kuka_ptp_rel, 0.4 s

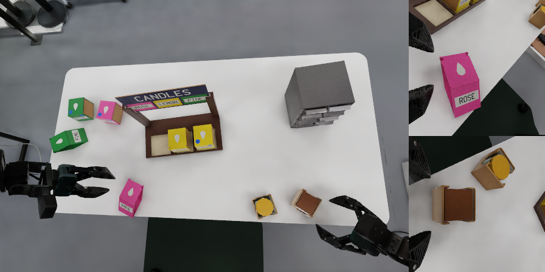R joints -132 -127 147 -100 -17 1 61, 273 -434 52, 33 55 -77, 86 -52 -1, 78. L joints 60 117 17 -98 5 -36 -17, 331 236 83, 0 -61 -79, -72 55 -42, 51. Camera 305 -201 861, 24 16 -96, 4 -99 -15

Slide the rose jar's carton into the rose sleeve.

R: GRIP(77.8)
L: PTP_REL {A1 29.96, A2 15.65, A3 5.40, A4 38.13, A5 49.36, A6 -28.13, A7 -31.07}
L: GRIP(50.1)
